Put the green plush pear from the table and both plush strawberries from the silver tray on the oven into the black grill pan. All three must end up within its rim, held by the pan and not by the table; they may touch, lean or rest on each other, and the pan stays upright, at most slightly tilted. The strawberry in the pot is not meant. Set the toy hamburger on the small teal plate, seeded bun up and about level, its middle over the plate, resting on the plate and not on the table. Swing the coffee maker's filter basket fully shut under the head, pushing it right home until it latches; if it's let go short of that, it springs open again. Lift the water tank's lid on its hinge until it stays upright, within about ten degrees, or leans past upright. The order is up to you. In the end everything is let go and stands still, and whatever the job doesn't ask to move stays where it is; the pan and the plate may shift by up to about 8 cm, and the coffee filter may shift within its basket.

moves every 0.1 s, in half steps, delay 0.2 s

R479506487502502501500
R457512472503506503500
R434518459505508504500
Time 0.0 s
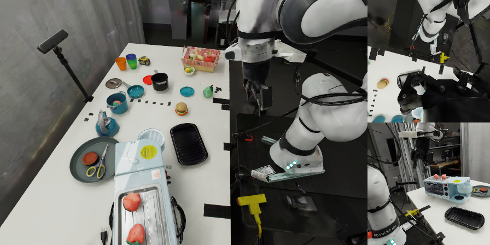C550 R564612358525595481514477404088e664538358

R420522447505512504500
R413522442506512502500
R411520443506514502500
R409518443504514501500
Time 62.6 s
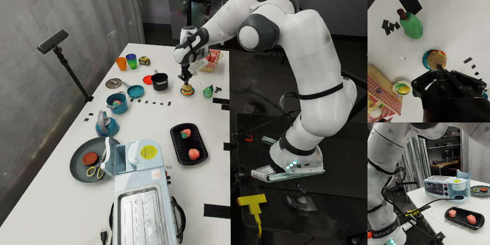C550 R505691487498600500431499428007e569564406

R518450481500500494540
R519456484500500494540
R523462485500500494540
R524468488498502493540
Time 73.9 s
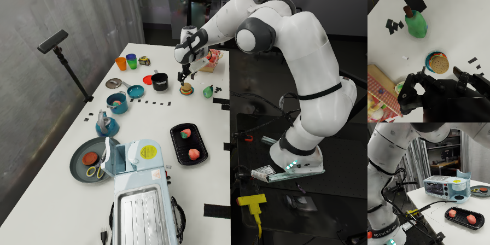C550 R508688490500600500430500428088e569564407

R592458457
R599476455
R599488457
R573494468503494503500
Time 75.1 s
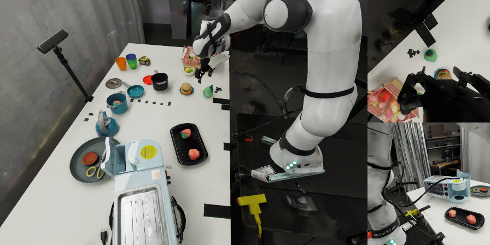C550 R534679480502600497429499429088e582545398

R527494496505496504500
R527496496507496503500
R527496496507496503500
R523496496507496503500
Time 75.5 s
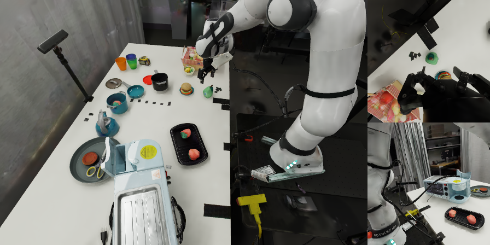C550 R537679479502600497429499429088e584544398

R518496498505496504500
R512494503505496504500
R509494504505496504500
R507496505505496504500
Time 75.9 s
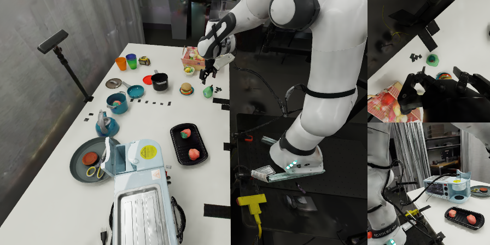C550 R539679478502600497429499429088e585543397

R507496505506496502500
R506496502506496502500
R504496501
R501498498
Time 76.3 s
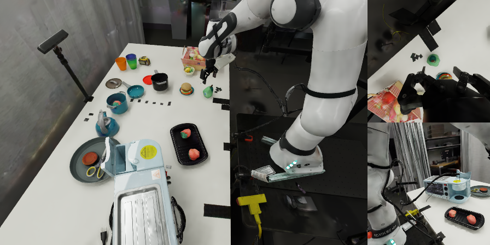C550 R540679479501600499430500428088e586543396

hold
R496500499
R496502499
hold
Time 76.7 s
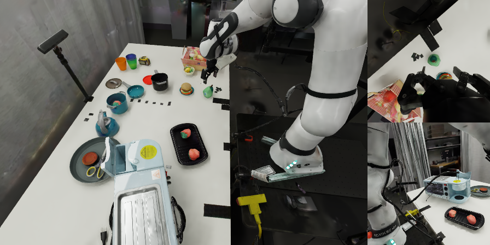C550 R541678478500600500431500428088e586542396

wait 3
R503522510
R504544517
R505558519
R505568519
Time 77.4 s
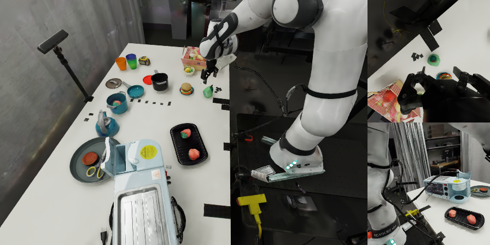C550 R541679479500600501431501428088e585543396

R502570518
R496568516
R490566513
R488562515
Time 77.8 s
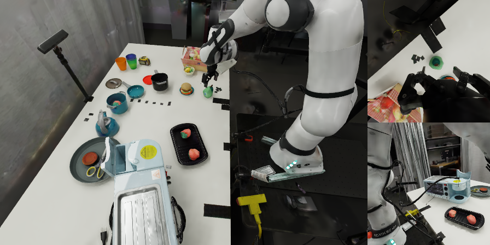C550 R543688479501600501431502428088e583546399

R486548514
R486544514
R486540514
R486538514
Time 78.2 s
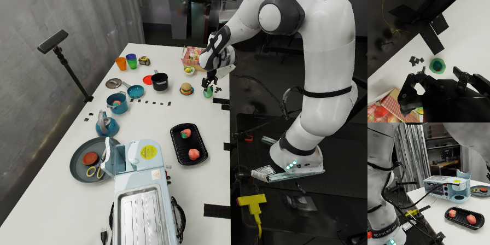C550 R543694479502600501431502428088e580549402

R488534515
R489534513
R487532512
R487532512
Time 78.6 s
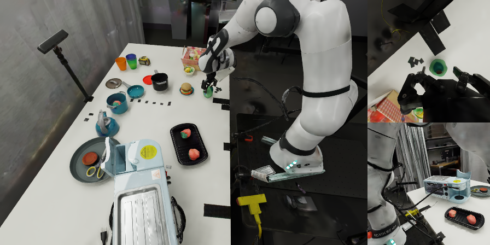C550 R543698479502600501431502428088e579552403

R487530512
R487528512
R487522512
R487518510
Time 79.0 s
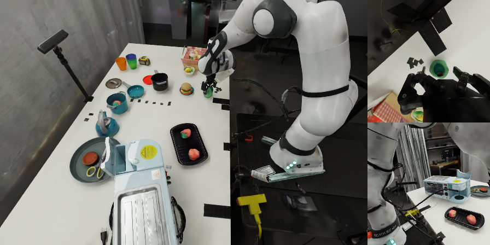C550 R543701480502600501431502428088e578553404

R487514510497500503460
R487512510497500503460
R487512510497500503460
R488514508497500503460
